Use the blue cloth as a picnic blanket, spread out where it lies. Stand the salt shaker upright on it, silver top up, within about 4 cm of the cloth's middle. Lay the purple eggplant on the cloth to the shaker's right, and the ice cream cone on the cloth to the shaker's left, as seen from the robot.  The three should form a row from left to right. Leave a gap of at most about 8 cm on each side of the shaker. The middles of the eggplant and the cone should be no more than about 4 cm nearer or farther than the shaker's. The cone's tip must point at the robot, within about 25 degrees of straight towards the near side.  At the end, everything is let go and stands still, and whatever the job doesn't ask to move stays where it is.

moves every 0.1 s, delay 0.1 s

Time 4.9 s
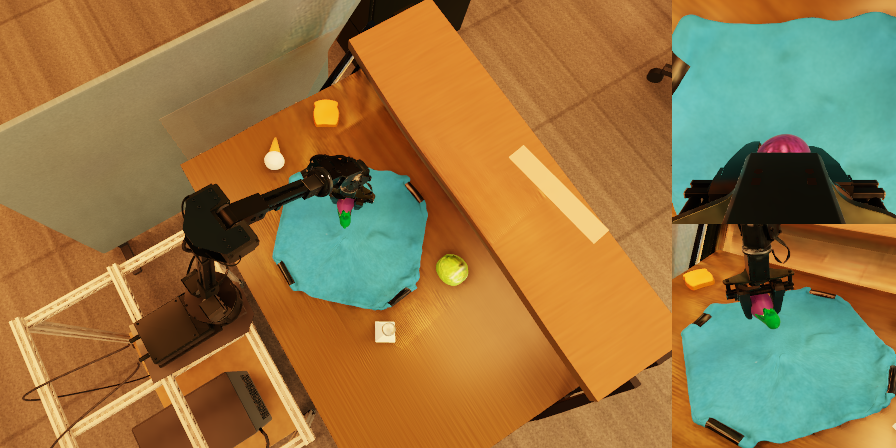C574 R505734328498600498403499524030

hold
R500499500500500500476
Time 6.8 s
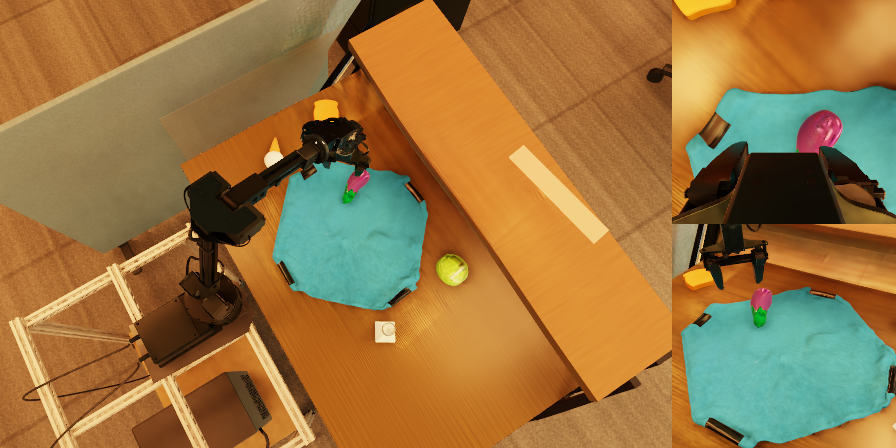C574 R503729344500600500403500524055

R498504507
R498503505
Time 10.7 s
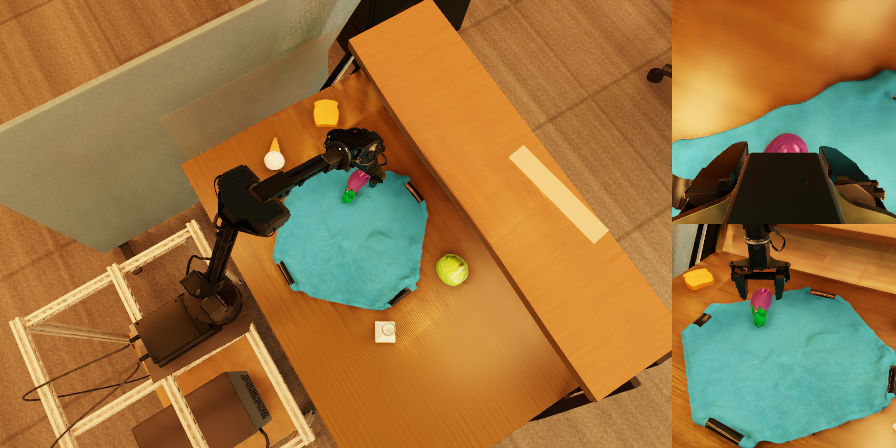C574 R512741343499600499417499555055

R499509499500500500460
R498505499500500500460
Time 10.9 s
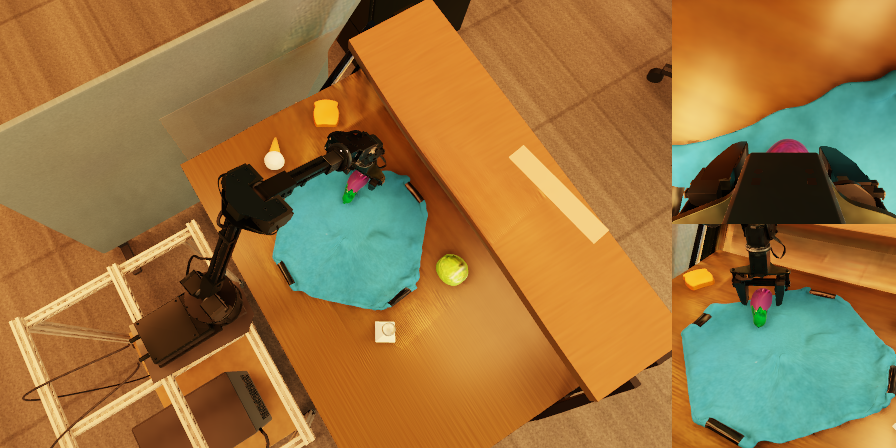C574 R512742343499600500417499555042

R498502499500500500460
R498502499500500500466
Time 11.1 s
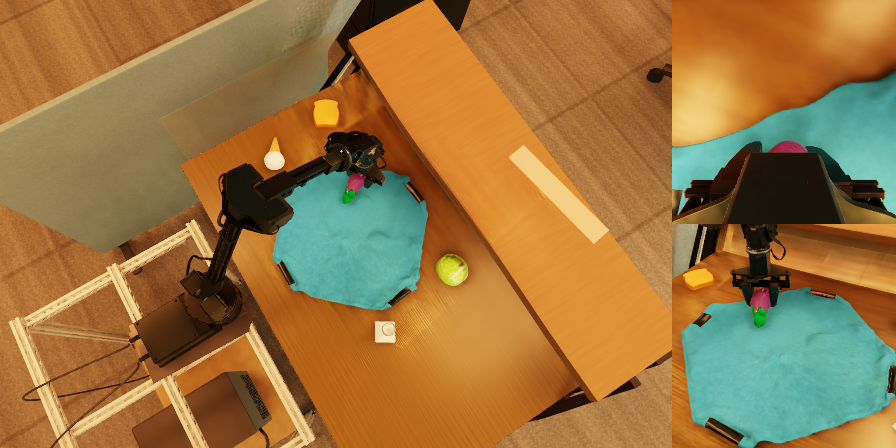C574 R512743343499600500417499555034

R499502499500500500467
R499501499500500500467
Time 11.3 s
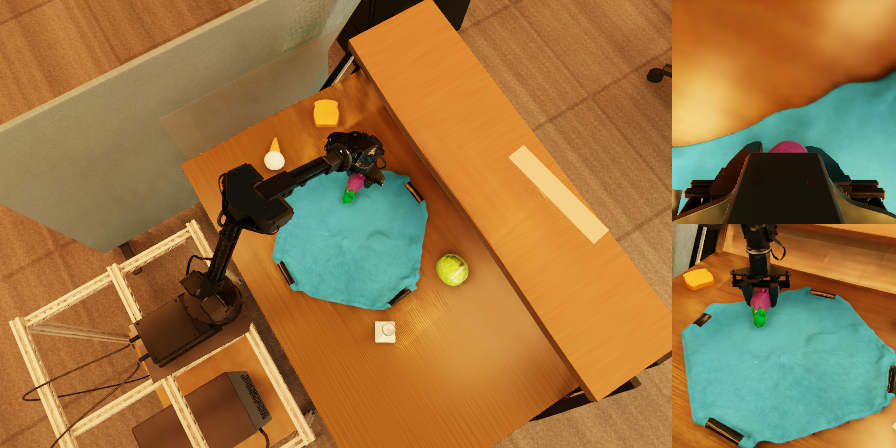C574 R512743343499600500417499555034

R499490499
R499479499
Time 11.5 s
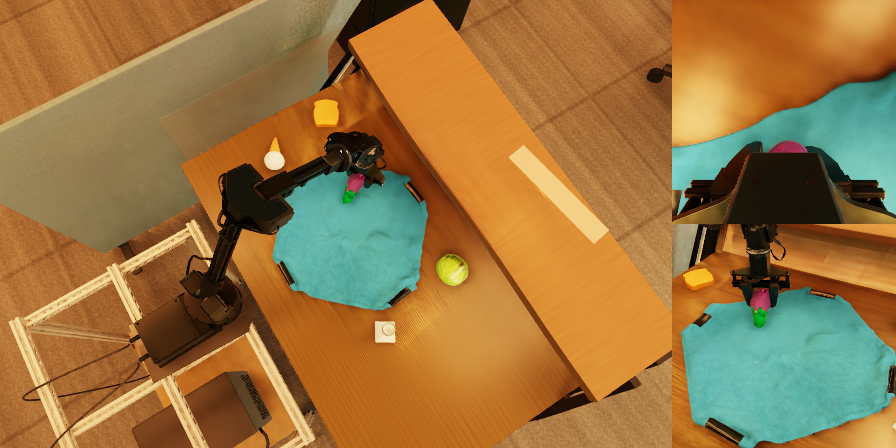C574 R512743343499600500417499555034

R499475499
R501471501
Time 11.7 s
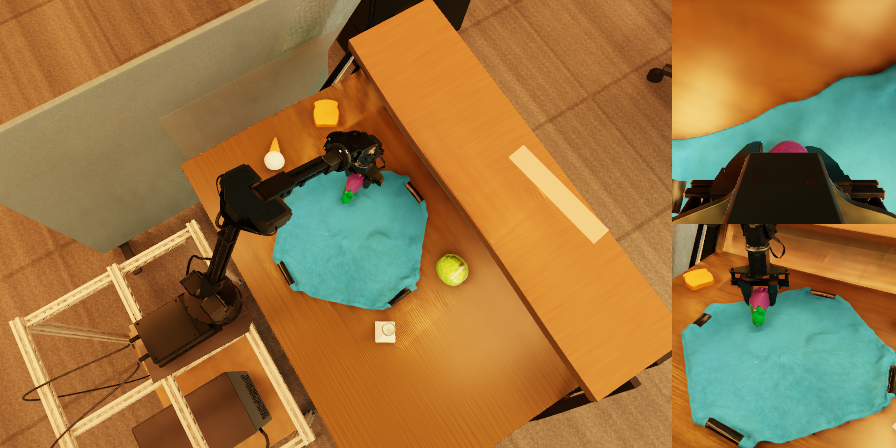C574 R511739342497600498417499555034

R501481501
R501490501
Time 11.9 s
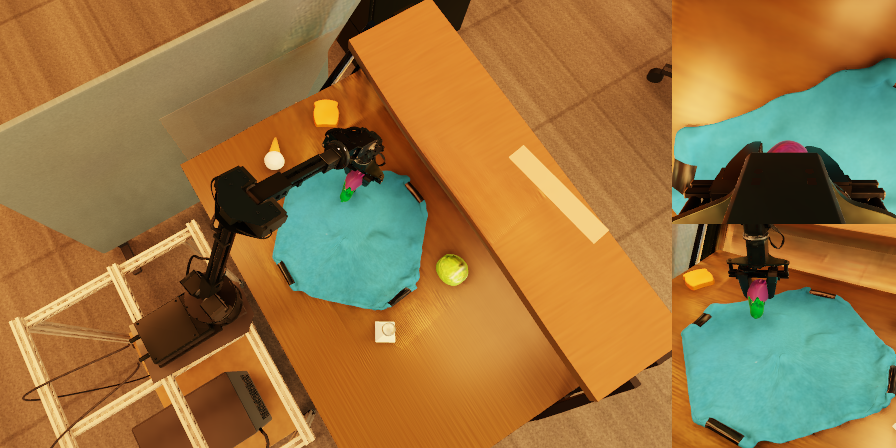C574 R511735342498600499417499555034

R501496500
R500496500
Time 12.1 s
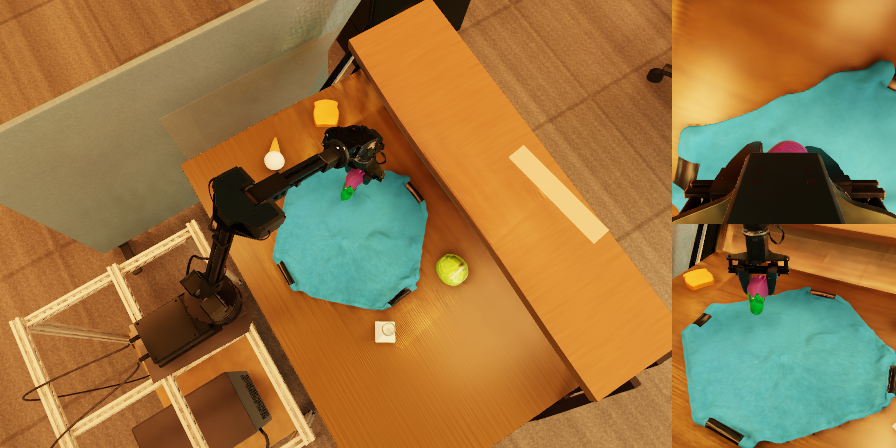C574 R511735342498600499417499555034

R500496500
R501497500
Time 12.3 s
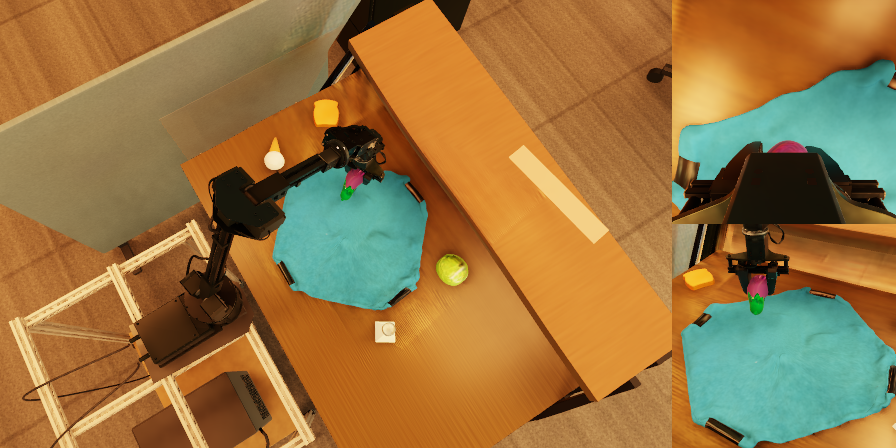C574 R511735342498600498417499555034

R501498500
hold
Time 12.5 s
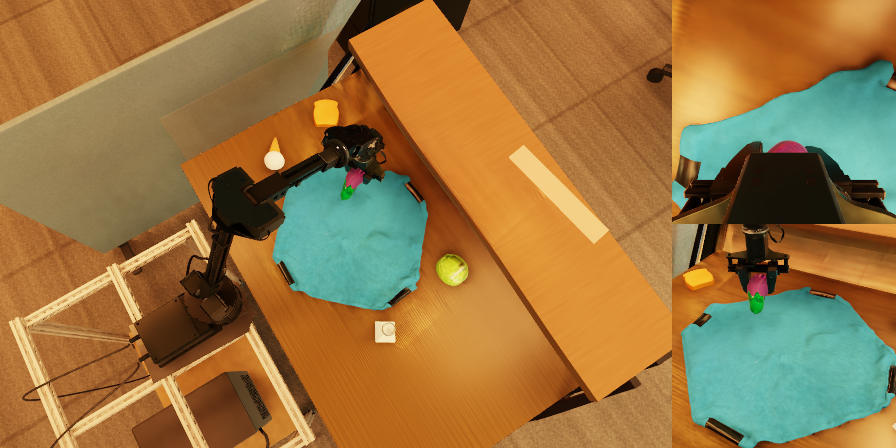C574 R511735342498600499417499555034

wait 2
R502500490
R504500480
